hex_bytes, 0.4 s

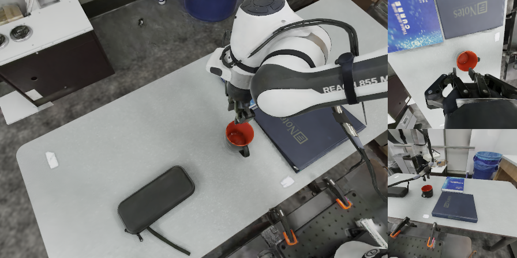R 121 616 308, 3 100 -9, 32 -10 -94, 39. Camera 768, 0 92 39, 100 0 0

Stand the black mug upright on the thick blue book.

8117F68A77FB7F482985A
